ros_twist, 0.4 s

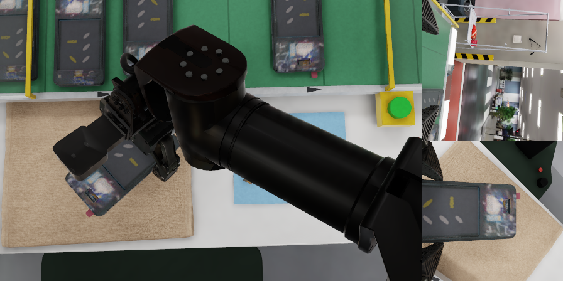R 415 -62 86, -22 26 -94, 75 66 0, 86. L 497 362 165, 100 9 -4, 9 -99 8, 95. Camera 341 -201 840, 12 2 -99, -2 -100 -3

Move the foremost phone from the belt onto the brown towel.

right_twist: {linear: {x: -0.021, y: 0.015, z: -0.051}, angular: {x: 0.01, y: -0.01, z: 0.70}}
right_gripper: {position: 0.070}
left_twist: {linear: {x: 0.000, y: 0.000, z: 0.000}, angular: {x: 0.00, y: 0.00, z: 0.00}}
left_gripper: {position: 0.095}
